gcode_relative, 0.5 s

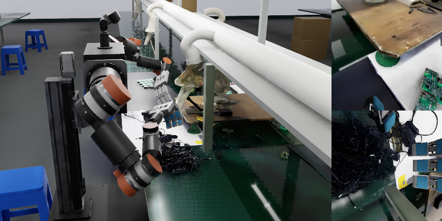R 273 -84 114, 29 -1 -96, -77 -59 -23, 53, tips -101 -59 140, -108 -125 141, -84 -144 139, -57 -160 136. L 381 529 72, 64 5 -77, 8 -100 0, 137, tips -103 38 147, -153 199 131, -123 215 130, -91 227 130. Camera 42 -1768 838, 13 93 -34, 99 -14 0

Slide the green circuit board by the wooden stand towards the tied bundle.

T1 G91 G1 X0.0 Y0.0 Z0.0 A0.0 B0.0 C0.0 S54.0
T2 G91 G1 X3.0 Y-2.5 Z-2.3 A0.0 B0.0 C0.0 S140.4
